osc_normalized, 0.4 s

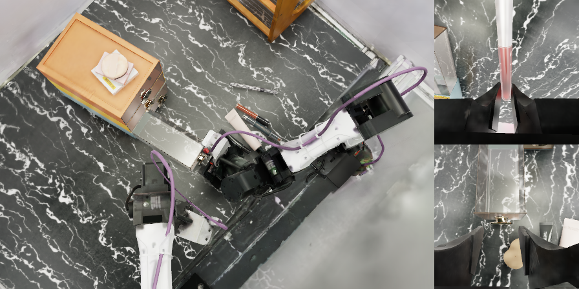R 210 -16 75, 85 20 -49, 22 -97 -2, 56. L 195 162 138, -6 -3 -100, -46 89 0, 14. Camera 46 119 1264, 14 -15 -98, -71 -70 0

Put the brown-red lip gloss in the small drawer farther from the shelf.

[-0.040, -0.258, 0.212, -0.025, 0.162, -0.012, -0.25, 0.139, -0.132, 0.016, -0.020, -0.010, 0.000, 1.00]
